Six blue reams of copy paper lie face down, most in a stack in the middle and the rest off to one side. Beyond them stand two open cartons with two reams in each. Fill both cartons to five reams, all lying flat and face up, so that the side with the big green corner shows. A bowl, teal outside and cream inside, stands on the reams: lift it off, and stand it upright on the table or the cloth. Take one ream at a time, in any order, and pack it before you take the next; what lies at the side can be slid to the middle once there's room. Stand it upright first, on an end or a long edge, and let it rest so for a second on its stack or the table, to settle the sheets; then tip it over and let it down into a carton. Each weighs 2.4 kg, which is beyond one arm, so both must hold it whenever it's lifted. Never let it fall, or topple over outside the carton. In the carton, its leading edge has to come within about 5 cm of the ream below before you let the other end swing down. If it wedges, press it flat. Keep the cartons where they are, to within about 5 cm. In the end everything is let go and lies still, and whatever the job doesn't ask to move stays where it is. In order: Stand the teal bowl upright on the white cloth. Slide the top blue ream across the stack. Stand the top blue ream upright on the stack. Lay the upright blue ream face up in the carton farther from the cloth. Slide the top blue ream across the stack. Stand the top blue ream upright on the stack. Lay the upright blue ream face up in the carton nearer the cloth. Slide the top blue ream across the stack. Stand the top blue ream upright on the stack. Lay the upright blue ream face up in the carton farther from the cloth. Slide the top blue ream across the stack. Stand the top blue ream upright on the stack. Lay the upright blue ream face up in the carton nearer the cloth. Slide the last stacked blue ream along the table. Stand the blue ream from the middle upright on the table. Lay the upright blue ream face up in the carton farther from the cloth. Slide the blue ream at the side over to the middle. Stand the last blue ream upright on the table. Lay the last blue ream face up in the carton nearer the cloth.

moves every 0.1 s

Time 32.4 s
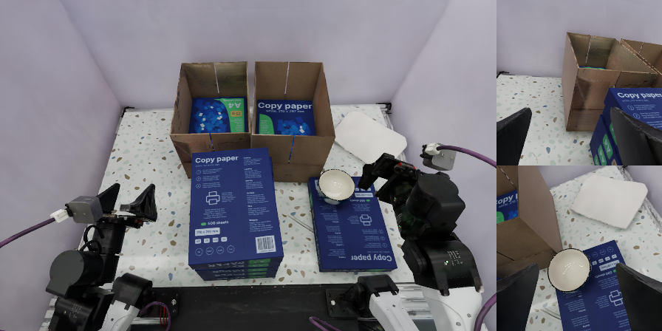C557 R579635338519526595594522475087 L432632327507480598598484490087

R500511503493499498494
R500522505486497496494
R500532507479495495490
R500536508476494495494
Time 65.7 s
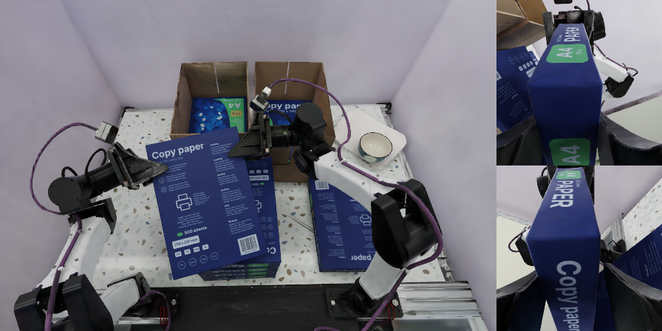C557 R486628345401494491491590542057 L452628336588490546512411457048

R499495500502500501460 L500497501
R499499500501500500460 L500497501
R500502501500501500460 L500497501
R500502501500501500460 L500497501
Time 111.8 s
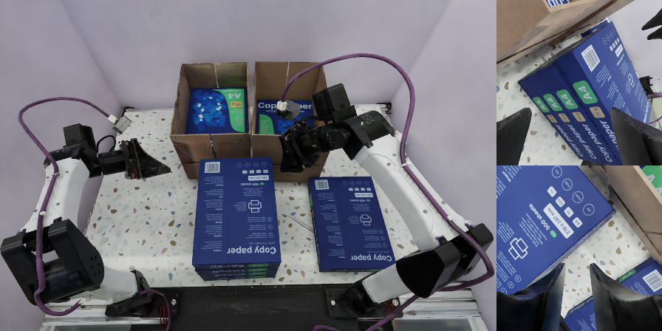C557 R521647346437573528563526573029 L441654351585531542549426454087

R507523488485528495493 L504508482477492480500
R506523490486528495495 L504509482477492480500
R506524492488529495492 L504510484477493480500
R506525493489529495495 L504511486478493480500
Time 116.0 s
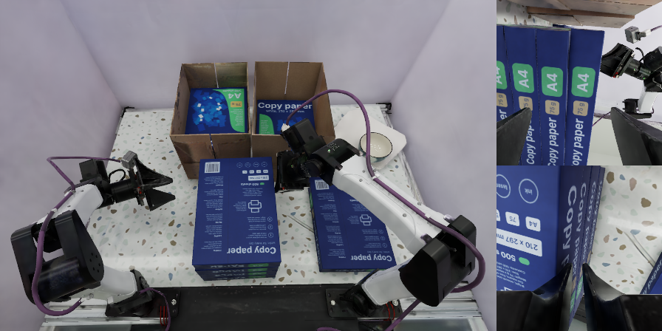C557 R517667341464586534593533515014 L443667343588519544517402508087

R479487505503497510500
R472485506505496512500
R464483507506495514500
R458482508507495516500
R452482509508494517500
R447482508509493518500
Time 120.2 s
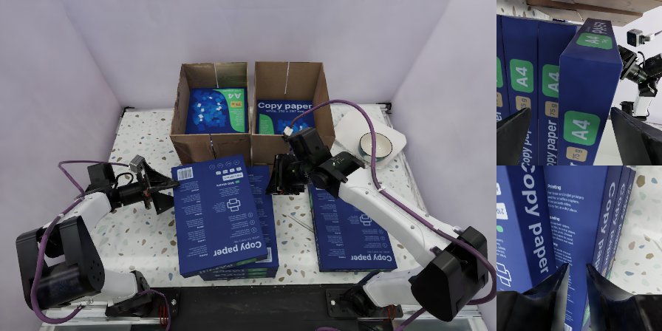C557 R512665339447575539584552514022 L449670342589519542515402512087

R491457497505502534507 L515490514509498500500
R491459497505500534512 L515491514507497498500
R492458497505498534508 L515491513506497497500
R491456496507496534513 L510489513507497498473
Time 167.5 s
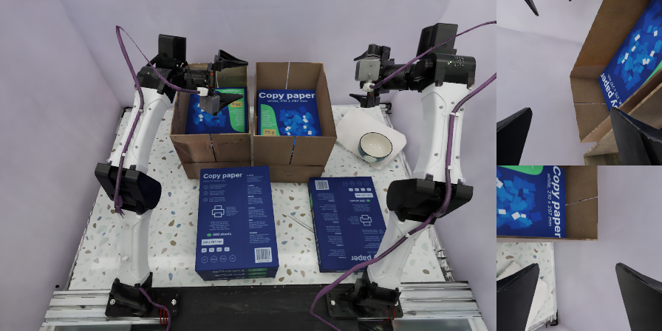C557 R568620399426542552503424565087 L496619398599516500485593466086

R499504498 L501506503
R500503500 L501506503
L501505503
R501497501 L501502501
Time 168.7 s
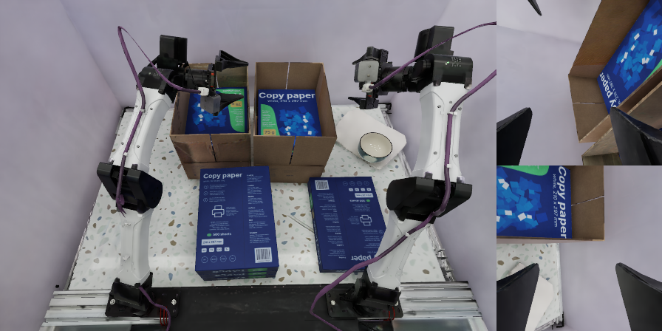C557 R568622399425543551503426567087 L496620399599516500485593466086

R500495498 L500502499
R500496499 L500502499
R500497499 L500502500
L500502500
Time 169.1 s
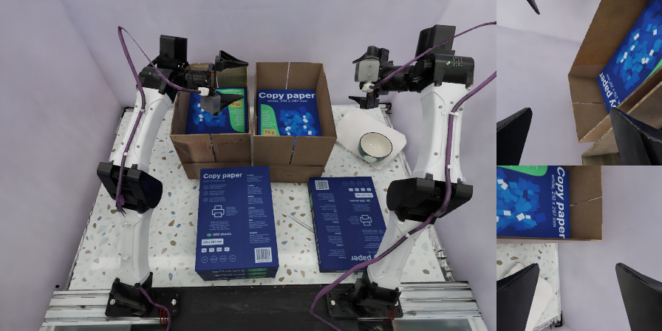C557 R568622399426542552503425566087 L496620399599517500485593465086

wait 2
R503495488495505502500 L497497487492500501500
R505491475490510504500 L494493475484499502500
R508487463485516506491 L490488462477498502500
R510489455481520508491 L487474450476498501500
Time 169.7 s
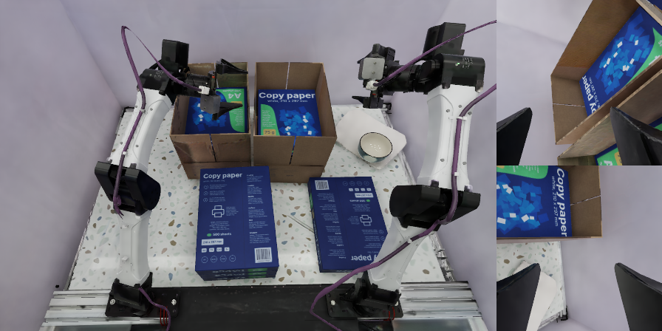C557 R568616392428542555509427568082 L495625395598519498483584449086

R508497456478522510489 L484466447477497500500
R507510460475522512495 L483465450478497499500
R501524467471522513492 L481480458476496500500
R497532473470521513495 L479495466474495501500
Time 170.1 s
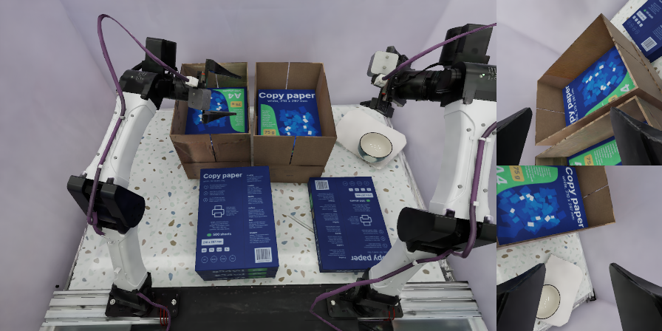C557 R569612378434546560527439575072 L491617380598518498485572432086

R492537476469520513492 L476506472472494501500
R487539477470518513495 L475508474472493501500
R480539476471517513491 L475505474473493500500
R477538476472517512494 L476501474475493500500
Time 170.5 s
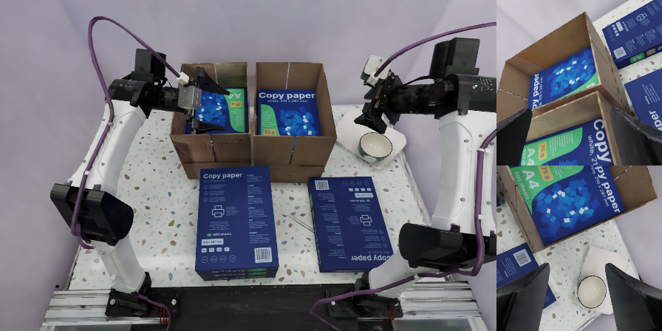C557 R565620368438554557544464582062 L484623374598520500491549413086

R476538478472517511491 L476501473476493499500
R475537480473517510495 L476504474476493499500
R475540482473517509491 L476506475476492499500
R475543482473517508494 L477506477477492499500
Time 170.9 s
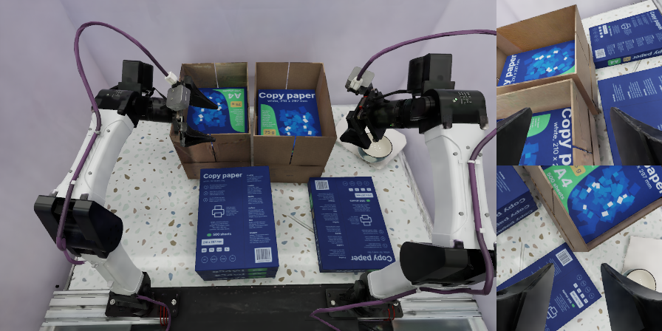C557 R556628359439562550555488583052 L477627367598521504499526403086

R482534488480514506500 L484502482483495498500
R481533489481514505494 L484501483484495498500
R480533488481514504494 L484502484483494497500
R480532490483513503500 L485503484485495498500
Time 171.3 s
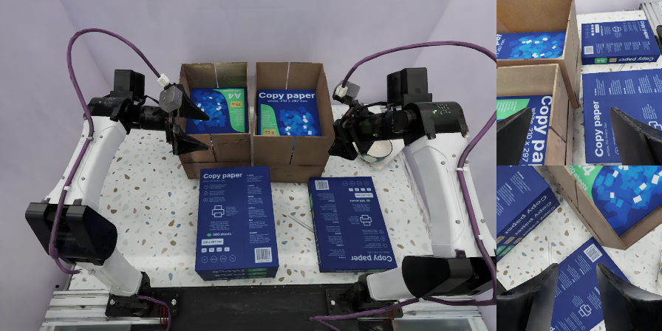C557 R550635353441567544563505578045 L472631363597521507506507400086

R478534488482513503494 L484502483485494497500
R478535487482514503494 L485500484486494497500
R479534488483514503495 L486502484486494497500
R476536486483514502493 L485501486487494497500
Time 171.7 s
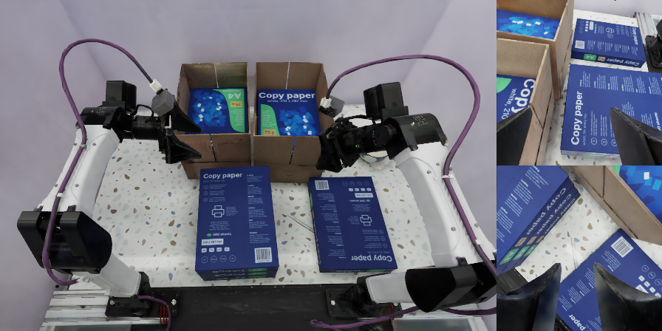C557 R543643347442572538569518570038 L467635359597521511514490401086

R476536487483515502493 L485501487487493496500
R476537487484515501495 L485502487487494496500
R475539486484516501492 L485503487487493496500
R475539486484517500493 L486500489488493496500
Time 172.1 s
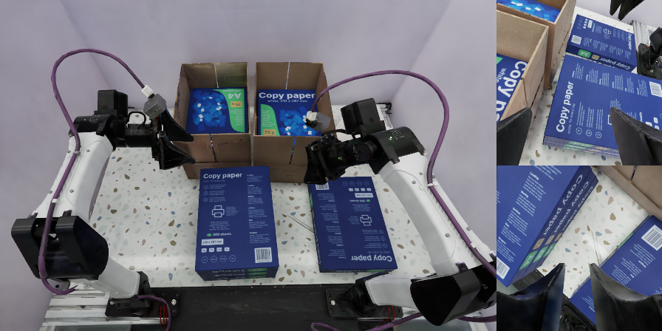C557 R535651340444577532575529560028 L462638356596522516521475406086

R474540486485517500495 L486503487487493495500
R474540487485518500492 L486502488488493495500
R474542488486519500493 L485502489488493495500
R476541489487519500494 L486502490489493495500
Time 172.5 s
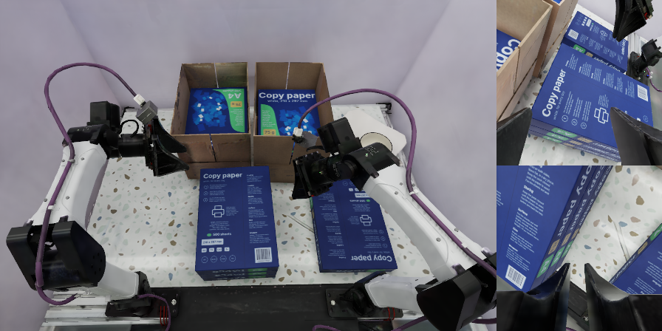C557 R527661332448581527581537546018 L457642352595522521528459413086

R479545492488522499494 L485504488487492494500
R482548496488524499494 L484507486484490494500
R489538502492521498500 L488502489489493495500
R493534506493520498500 L487503491488492494500
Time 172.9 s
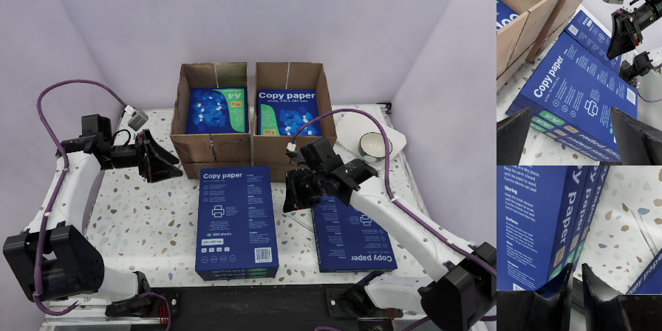C557 R522672328452584526587541529013 L453646349594522527535444424086

R495532509494519498500 L486505491487491493500
R497530507495514497500 L484512488483489492500
R499527504495510497500 L483512489482488491500
R499520504497506497500 L484511491483489491500
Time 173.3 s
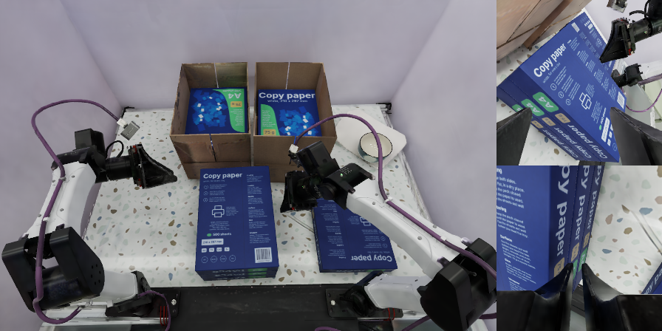C557 R521675330454584528589542518013 L448651345592522534539428442086

R500517503498504497500 L485511493483489491500
R501518502498503496500 L486514494483490490500
R502518501497503495500 L487516494482490489500
R502516500497503496500 L490519497482491489500
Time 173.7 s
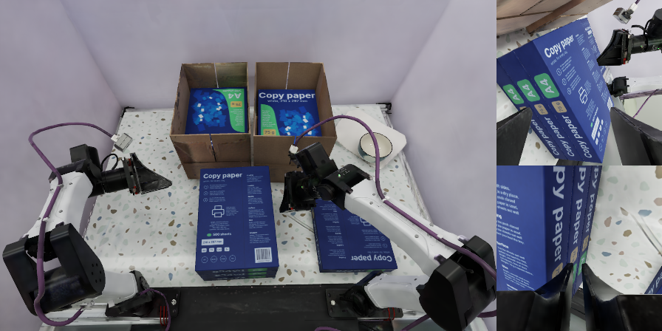C557 R521677331456585529590541516013 L443658342589522540537415464086

R501511500498502497500 L493522500481492489500
R501505500 L497528505480495488500
L499532509480497488500
L499524509486498491500
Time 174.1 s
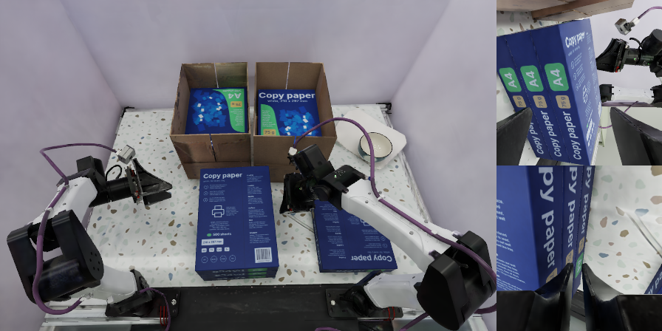C557 R521680331458586529591539514013 L442667341589522541529405487086

L501521508489499492500
L502515508493499494500
L502516508493500494500
L502516507493500494500
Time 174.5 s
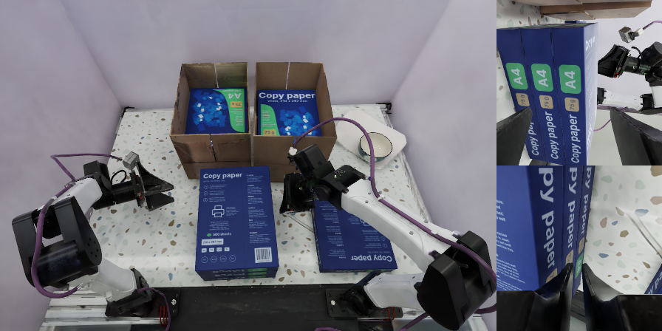C557 R521680331458586529591539514013 L442673343589521540524403499086

L502511506496500495500
L503508505498501496500
L503506504499501496500
L503507505498501496500
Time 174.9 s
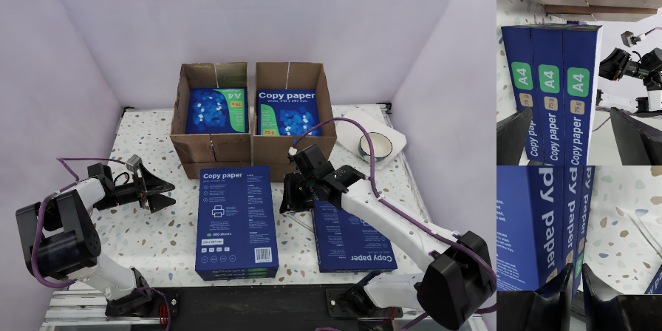C557 R521680331458586529591539514013 L442677344589521540521402505086

L503508504498501496500
L503508503498501496500
L503506503499501497500
L503503502500501497500
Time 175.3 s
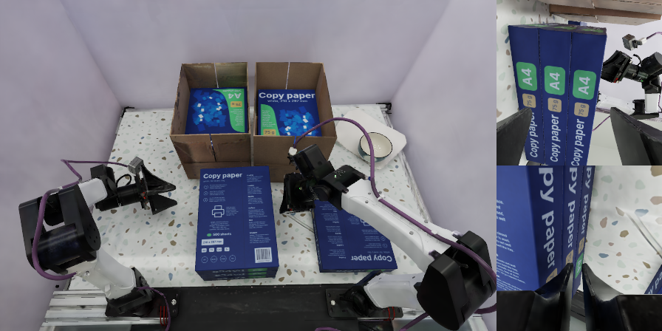C557 R521680331458586529591539514013 L442680344589521539519402509086

L503500502501501498500
L503499502502502498500
L503499501502502498500
L503499501502502498500
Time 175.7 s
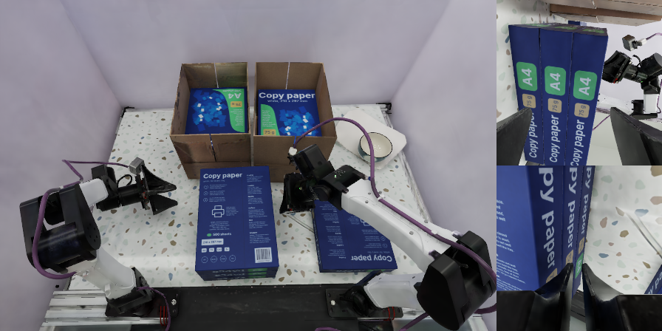C557 R521680331458586529591539514013 L443680344590521539519402510086

L502498502502501498500
L501497502503501499500
L500498502
L500499502
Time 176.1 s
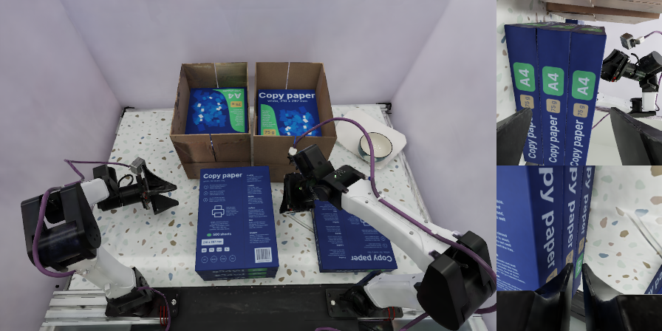C557 R521680331458586529591539514013 L443680344590519538517402509086

hold
hold
hold
hold
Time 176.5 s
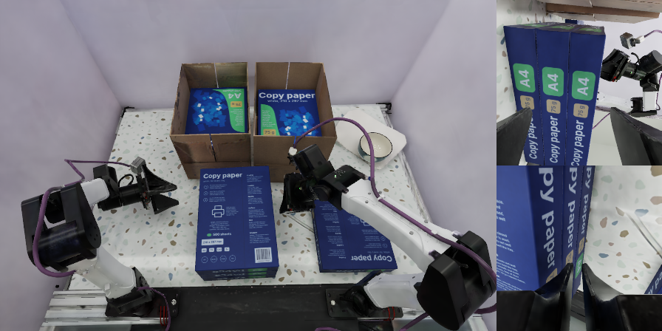C557 R521680331458586529591539514013 L443680345590519538517402508086

hold
R494499501497500499500
R488499503493501498500
R483497505494500499500
R480492508497501502500
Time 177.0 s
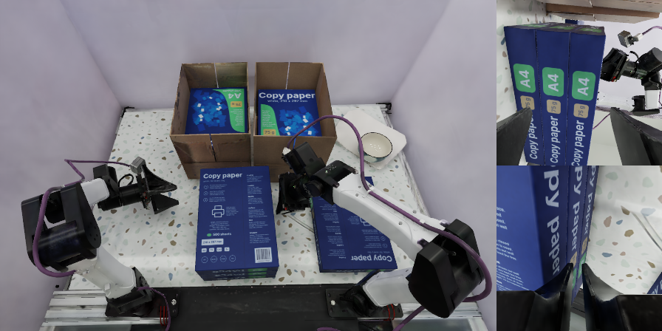C557 R518681331460589523592538513013 L443680345590519538517402507086

R483487507501501505500
R484484507502501507500
R483483510503500508500
R481481511504500510500
